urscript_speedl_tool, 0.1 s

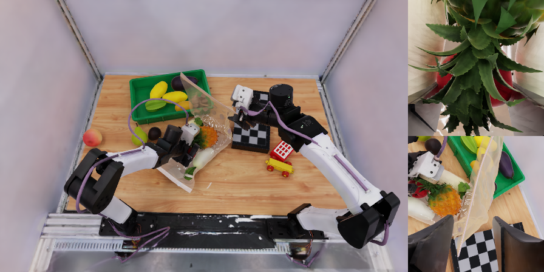R 98 644 476, -78 36 50, 35 -41 84, 46. L -73 923 463, 42 75 52, 78 0 -63, 72. Camera 959, 0 86 51, 100 -1 0

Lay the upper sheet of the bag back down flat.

speedl(in_tool([0.000, 0.000, 0.000, 0.00, 0.00, 0.00]), a=5) # right
rq_move(122) # right
speedl(in_tool([0.000, 0.000, 0.000, 0.00, 0.00, 0.00]), a=5) # left
rq_move(126) # left
